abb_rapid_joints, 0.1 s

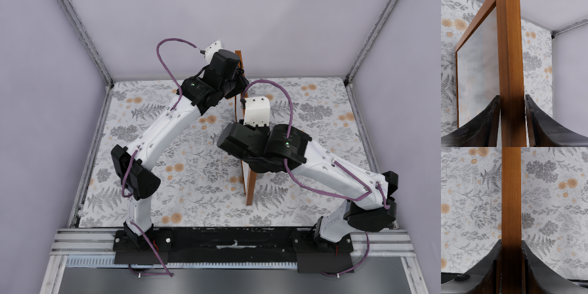R joints 68 90 108 -80 48 52, 212 -50 329, 79 4 -61, 7 -100 3, 20. L joints -41 111 122 -42 -17 -52, 424 -30 332, 81 -32 -49, 4 -81 58, 28. Camera -158 19 959, 49 2 -87, 1 -100 -2
T_ROB_R: MoveAbsJ [68.0,90.1,108.3,-80.2,47.7,52.3], vmax, fine, tool0;
T_ROB_R: g_MoveTo 19.7;
T_ROB_L: MoveAbsJ [-41.2,110.8,122.2,-41.8,-17.1,-51.8], vmax, fine, tool0;
T_ROB_L: g_MoveTo 28.3;

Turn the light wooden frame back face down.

T_ROB_R: MoveAbsJ [68.2,90.8,108.4,-80.8,47.4,53.1], vmax, fine, tool0;
T_ROB_R: g_MoveTo 45.7;
T_ROB_L: g_MoveTo 22.9;
